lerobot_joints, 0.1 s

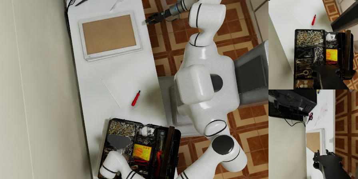R joints -32 79 -147 -46 -144 66 289, 125 -454 90, 85 8 -53, -52 -5 -85, 36. L joints -60 -75 142 67 91 82 -110, 329 259 156, -14 5 -99, -95 27 14, 13. Camera 277 112 1301, -2 -15 -99, -99 12 0
{"right_j1.pos": -32.1, "right_j2.pos": 79.0, "right_j3.pos": -147.4, "right_j4.pos": -45.9, "right_j5.pos": -143.6, "right_j6.pos": 65.6, "right_j7.pos": 289.4, "right_grip.pos": 59, "left_j1.pos": -60.5, "left_j2.pos": -75.1, "left_j3.pos": 141.9, "left_j4.pos": 67.5, "left_j5.pos": 90.9, "left_j6.pos": 82.3, "left_j7.pos": -109.6, "left_grip.pos": 21}

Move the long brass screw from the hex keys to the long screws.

{"right_j1.pos": -32.1, "right_j2.pos": 79.0, "right_j3.pos": -147.4, "right_j4.pos": -45.9, "right_j5.pos": -143.6, "right_j6.pos": 65.6, "right_j7.pos": 289.4, "right_grip.pos": 60, "left_j1.pos": -60.0, "left_j2.pos": -75.6, "left_j3.pos": 142.2, "left_j4.pos": 67.4, "left_j5.pos": 91.4, "left_j6.pos": 81.7, "left_j7.pos": -109.7, "left_grip.pos": 18}
